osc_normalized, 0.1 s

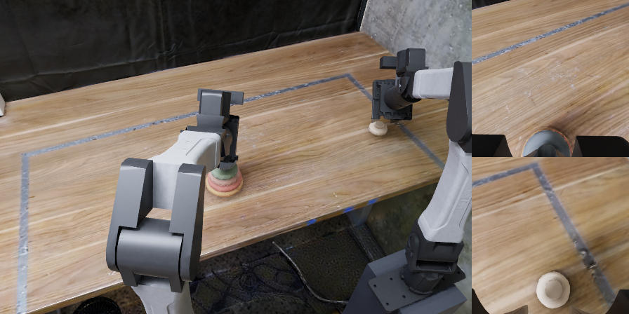R 395 -438 62, 61 -29 -74, -43 -90 0, 48. L 386 31 112, 67 -38 -63, -49 -87 0, 18. Camera -200 230 746, 65 -25 -72, -37 -93 0

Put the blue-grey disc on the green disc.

[0.000, 0.000, 0.000, 0.000, 0.000, 0.000, -0.28, 0.001, 0.006, -0.013, -0.001, 0.016, -0.007, 1.00]
